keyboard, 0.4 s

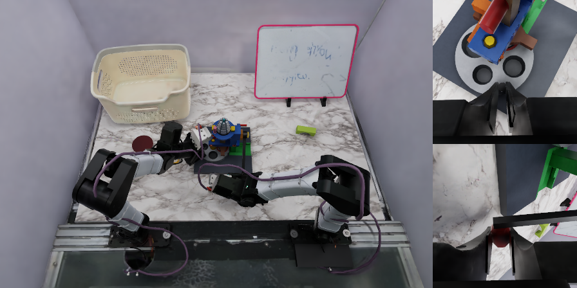R 127 900 364, 0 77 64, 3 -64 77, 24. L -44 890 464, 74 54 41, 49 -2 -87, 12. Camera 940, 1 87 49, 100 -1 0

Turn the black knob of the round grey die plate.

R> x24 L> d2 s3 q1 x1
